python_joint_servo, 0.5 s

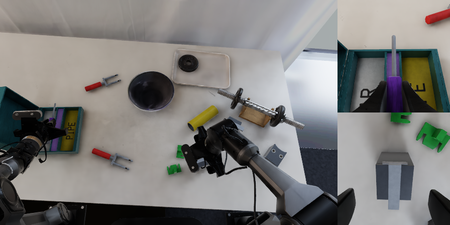R joints 25 88 -55 1 62 -80, 213 -151 111, -2 0 -100, 93 36 -2, 79. L joints 28 86 -22 55 -28 -37, 314 400 95, 75 6 -66, 8 -100 0, 15. Camera 17 0 867, 42 -3 -91, 4 -100 5
right.servo_j([0.444, 1.541, -0.963, 0.024, 1.074, -1.391])
right.gripper.move(0.079)
left.servo_j([0.495, 1.506, -0.385, 0.968, -0.490, -0.651])
left.gripper.move(0.015)

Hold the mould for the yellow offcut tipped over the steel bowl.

right.servo_j([0.450, 1.566, -0.911, 0.010, 0.986, -1.382])
right.gripper.move(0.080)
left.gripper.move(0.000)
